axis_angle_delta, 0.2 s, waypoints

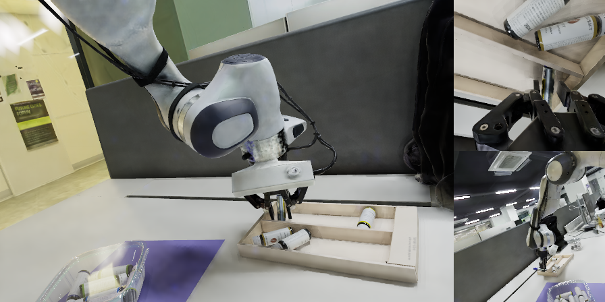R 717 -82 25, 30 10 -95, -33 94 0, 29. Camera 162 -339 332, 82 52 -23, 48 -85 -22

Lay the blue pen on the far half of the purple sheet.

position: 0.0 -0.2 0.0; rotation: 0.97 -0.23 0.09 0.2; gripper: 2.8
